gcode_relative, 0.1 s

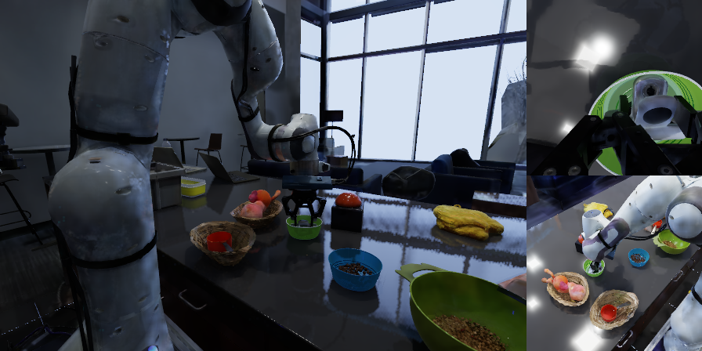R 530 -16 42, 0 0 -100, -49 87 0, 47. Camera -133 -422 370, 74 64 -21, 65 -76 -2

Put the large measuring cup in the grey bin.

G91 G1 X-0.1 Y-0.3 Z7.2 A0.0 B0.0 C0.0 S46.9
